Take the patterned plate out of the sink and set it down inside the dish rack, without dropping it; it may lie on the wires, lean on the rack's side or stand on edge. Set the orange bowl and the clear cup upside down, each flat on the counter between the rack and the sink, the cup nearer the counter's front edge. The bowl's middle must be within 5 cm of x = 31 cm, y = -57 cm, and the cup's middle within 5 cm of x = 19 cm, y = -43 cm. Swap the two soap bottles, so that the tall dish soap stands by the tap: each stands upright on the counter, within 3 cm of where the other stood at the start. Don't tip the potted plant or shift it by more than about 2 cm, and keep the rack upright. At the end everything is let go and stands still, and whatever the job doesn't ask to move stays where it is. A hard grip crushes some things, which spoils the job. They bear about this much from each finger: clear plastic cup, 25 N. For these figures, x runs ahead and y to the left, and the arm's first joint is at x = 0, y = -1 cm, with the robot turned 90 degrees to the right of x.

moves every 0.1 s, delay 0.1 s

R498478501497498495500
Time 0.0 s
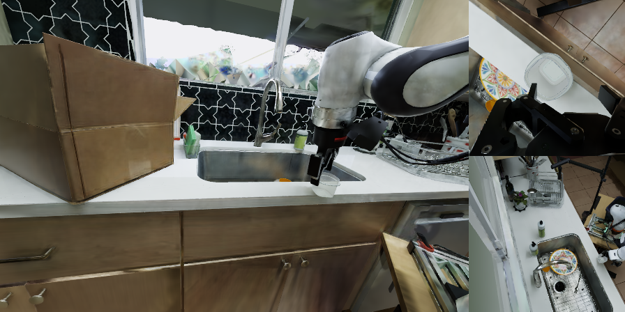C520 R572553361521596518430527434088e656443296

R495455502495496491500
R492447504491492485500
R487449504488490481500
R484466503486489478500
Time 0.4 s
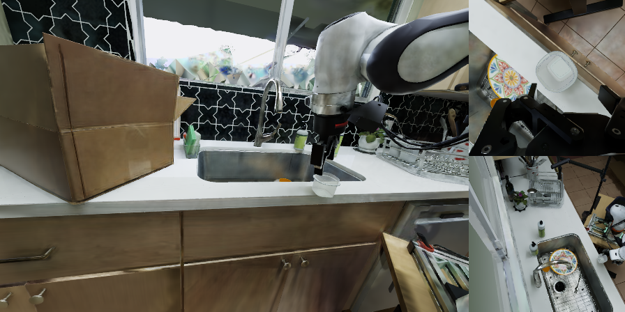C520 R572542362529595515436531430088e654443298

R483481503484489477500
R483494505484489476500
R484499507484489475500
R485503508484489475500
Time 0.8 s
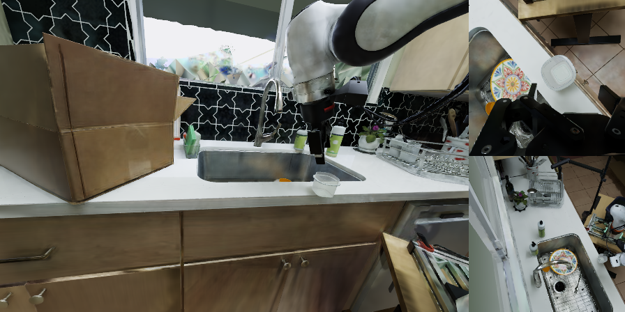C520 R570536361547588506450532419088e642445307

R485505508484489476500
R485507507485489476500
R486508507485489476500
R486510507485489476500
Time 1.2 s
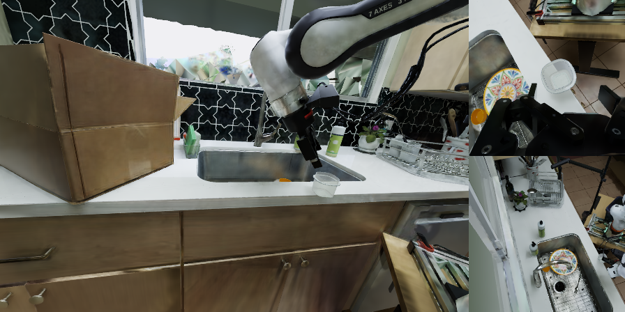C520 R568539362566575500467528410088e626451318

R486511507485490476500
R486512507485490477500
R486512506485491477500
R487507505489493483500
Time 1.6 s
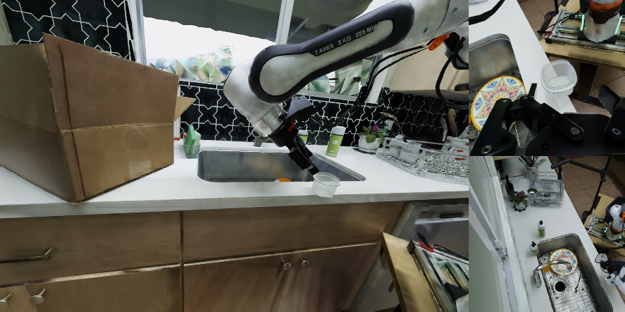C520 R566544363581558497482520404088e612462326

R488506505490494485500
R489503505491494486500
R490501505491495486500
R491500504493496489500
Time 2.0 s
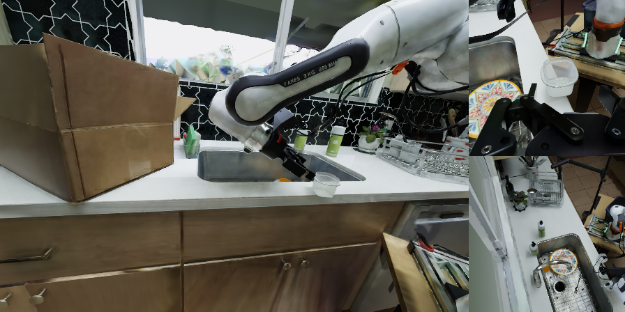C520 R564548364590544498491512401088e602473330

R491501503493496490500
R492501503493496490500
R492501503493495489500
R492502503493495488500
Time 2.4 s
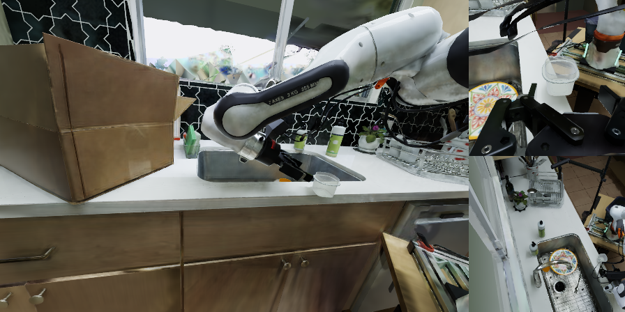C520 R563550364594535498496505400088e596480331

R493500502495497491500
R494499502497498494500
R495495502499499497500
R496492503
